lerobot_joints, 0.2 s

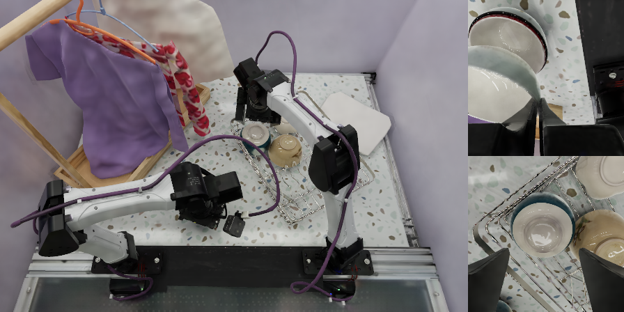R joints 32 122 115 -62 17 36, 411 -78 145, 44 -7 -90, -12 -99 2, 85. L joints -72 81 70 -75 -6 38, 104 106 160, 11 -3 -99, -94 33 -11, 5. Camera -164 0 952, 48 0 -87, 0 -100 0
{"right_j1.pos": 32.2, "right_j2.pos": 121.5, "right_j3.pos": 114.7, "right_j4.pos": -62.4, "right_j5.pos": 17.1, "right_j6.pos": 35.6, "right_grip.pos": 97, "left_j1.pos": -71.9, "left_j2.pos": 81.5, "left_j3.pos": 70.5, "left_j4.pos": -75.2, "left_j5.pos": -5.5, "left_j6.pos": 37.5, "left_grip.pos": 5}

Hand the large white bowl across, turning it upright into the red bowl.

{"right_j1.pos": 32.3, "right_j2.pos": 121.3, "right_j3.pos": 112.7, "right_j4.pos": -60.4, "right_j5.pos": 16.9, "right_j6.pos": 35.8, "right_grip.pos": 98, "left_j1.pos": -71.6, "left_j2.pos": 81.4, "left_j3.pos": 69.1, "left_j4.pos": -73.2, "left_j5.pos": -5.4, "left_j6.pos": 37.5, "left_grip.pos": 0}
